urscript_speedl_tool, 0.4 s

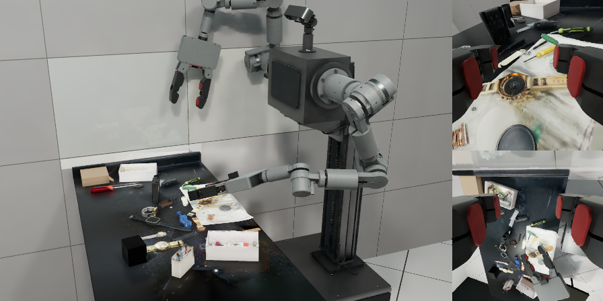R -178 551 2144, -25 96 -12, 90 28 35, 106. L -102 834 1792, -82 40 42, 52 20 83, 106. Camera 870, 0 34 94, 100 0 0

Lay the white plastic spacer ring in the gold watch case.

speedl(in_tool([0.000, 0.000, 0.000, 0.00, 0.00, 0.00]), a=5) # right
rq_move(0) # right
speedl(in_tool([0.028, 0.076, 0.023, -0.03, 0.12, 0.03]), a=5) # left
rq_move(0) # left
